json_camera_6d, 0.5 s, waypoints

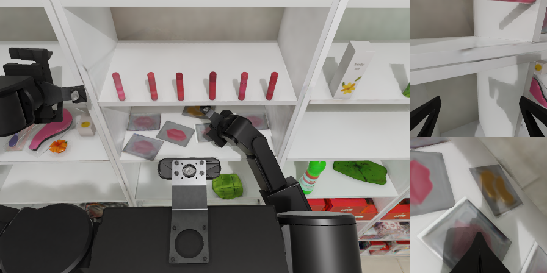R 24 -32 924, -41 -10 91, 63 -75 20, 0. L -322 -123 592, 1 -48 88, -3 88 48, 100. Camera 715, 1 -65 -76
{"right": {"position": [0.024, -0.032, 0.924], "rotation": [-0.664, -0.649, -0.371, 0.627, -0.754, 0.195], "gripper": 0.000}, "left": {"position": [-0.322, -0.123, 0.592], "rotation": [0.999, 0.032, 0.010, -0.033, 0.875, 0.482], "gripper": 0.100}}

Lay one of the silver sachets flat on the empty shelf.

{"right": {"position": [0.020, -0.037, 0.932], "rotation": [-0.663, -0.659, -0.355, 0.635, -0.746, 0.199], "gripper": 0.000}, "left": {"position": [-0.322, -0.123, 0.592], "rotation": [0.999, 0.032, 0.010, -0.033, 0.875, 0.482], "gripper": 0.099}}
